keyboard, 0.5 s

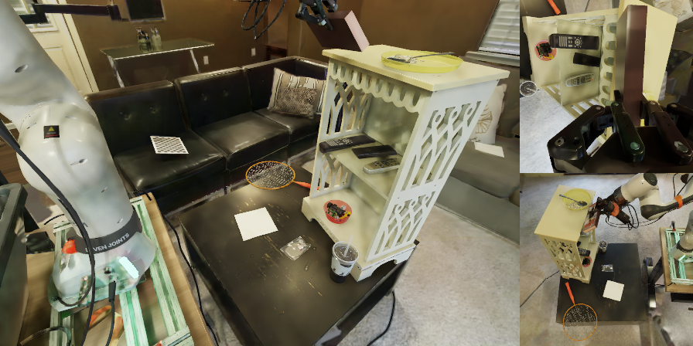R 184 62 761, 62 75 25, 66 -66 36, 20. Camera 900, -1 58 81, 100 1 0

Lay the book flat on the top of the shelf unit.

> d46 f10 w33 i4 e2 l4 x20
